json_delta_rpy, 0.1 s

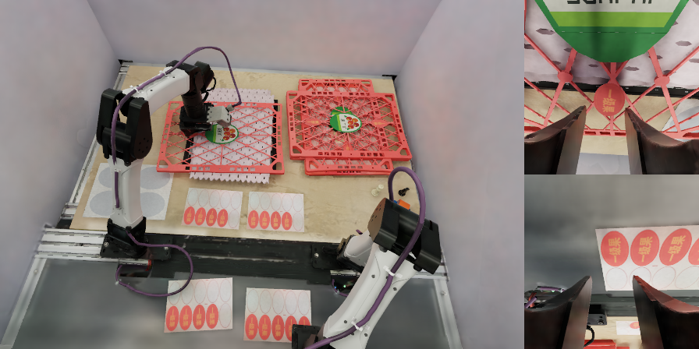R -196 -183 60, -1 -2 -100, 3 100 -2, 43. L 397 205 66, 2 0 -100, -100 -4 -2, 41. Camera -180 -47 867, 46 0 -89, 5 -100 2

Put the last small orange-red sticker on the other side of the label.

{"right": {"grip": 0.50}, "left": {"position": {"x": -19.1, "y": -15.8, "z": 3.9}, "rotation": {"roll": -1.1, "pitch": 0.0, "yaw": 4.9}, "grip": 0.00}}
